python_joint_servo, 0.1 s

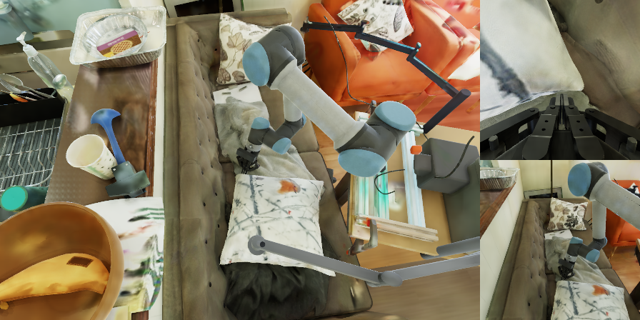R joints -210 -17 121 -189 -63 -102, 458 24 78, 15 44 -89, 94 -33 0, 2. Camera 364 574 1199, 10 -48 -87, -98 -21 0
arm.servo_j([-3.657, -0.291, 2.117, -3.301, -1.096, -1.773])
arm.gripper.move(0.002)

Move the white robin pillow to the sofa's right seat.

arm.servo_j([-3.544, -0.312, 2.046, -3.204, -1.098, -1.783])
arm.gripper.move(0.001)
